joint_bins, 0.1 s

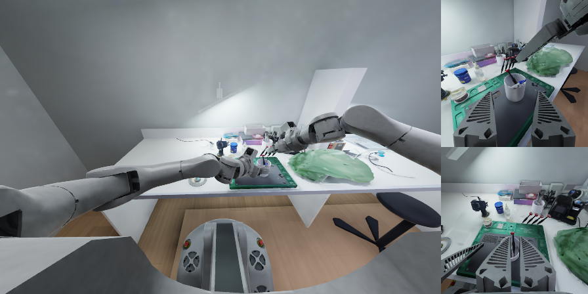R joints -54 -74 -23 -119 113 -51 -44, 364 -276 198, 70 12 -71, 16 -99 -1, 23. L joints 32 30 78 -111 -76 28 39, 316 -196 127, 64 -58 -50, -67 -74 0, 117. Base. Camera -236 28 577, 87 -1 -50, -2 -100 0

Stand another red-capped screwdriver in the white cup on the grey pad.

131 135 126 137 125 131 127 50 128 128 128 128 128 128 128 252 128 128 128
